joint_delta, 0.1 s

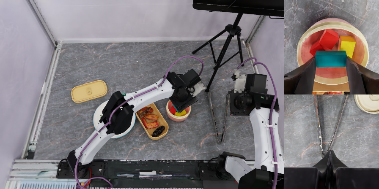R joints -12 60 56 -59 -5 -10, 216 -335 157, 47 0 -88, 0 -100 0, 0. L joints -56 140 127 -57 1 3, 288 -132 54, 17 -30 -94, -86 -50 1, 49. Camera -169 7 969, 49 3 -87, 1 -100 -3

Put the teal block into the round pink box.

L499504500502498505456
